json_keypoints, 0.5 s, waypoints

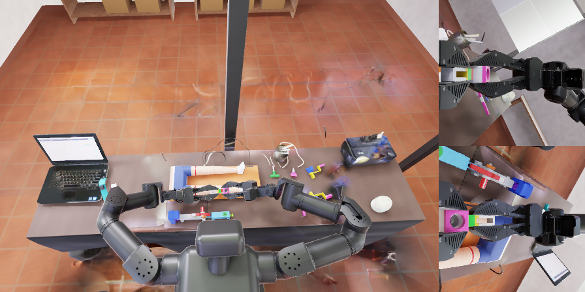R 373 -47 194, 21 81 -55, 88 9 46, 28. L 374 -4 184, 11 -99 -4, -88 -8 -46, 18. Camera -82 -1 1339, 53 -2 -84, -4 -100 0
{"right": {"points": [347.8, -144.2, 259.7, 351.7, -49.1, 182.8, 394.0, -45.0, 205.0]}, "left": {"points": [360.1, 114.8, 188.7, 357.0, -6.0, 175.4, 390.7, -2.7, 193.2]}}

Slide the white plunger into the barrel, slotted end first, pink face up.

{"right": {"points": [347.8, -144.2, 259.7, 356.5, -48.6, 185.3, 389.2, -45.5, 202.5]}, "left": {"points": [359.3, 113.9, 188.7, 350.3, -7.4, 172.3, 395.3, -3.2, 196.1]}}
